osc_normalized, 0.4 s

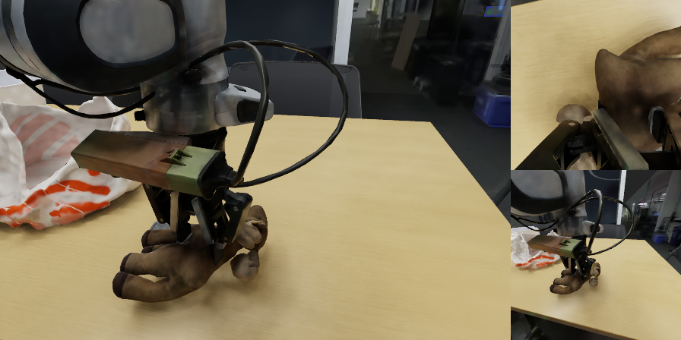R 402 -53 67, -1 0 -100, -20 98 0, 44. Camera 172 -317 352, 71 54 -45, 60 -80 -2

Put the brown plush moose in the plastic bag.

[0.039, 0.550, 0.307, -0.005, 0.004, -0.301, 0.92]
